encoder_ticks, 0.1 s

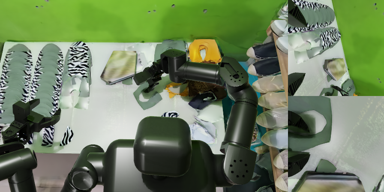R joints -93 -19 112 -89 -34 21 47, 433 59 15, -10 37 -92, 84 52 11, 51. L joints 48 29 86 -148 48 62 -53, 264 443 234, 76 -30 -57, -38 -93 -2, 94. Camera -24 45 1207, 32 1 -95, 1 -100 0
995,1831,3327,1035,1665,2286,2582,51,2599,2375,3024,366,2593,2752,1439,94

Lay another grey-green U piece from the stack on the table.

995,1831,3327,1035,1665,2286,2582,52,2599,2375,3024,366,2593,2752,1439,94
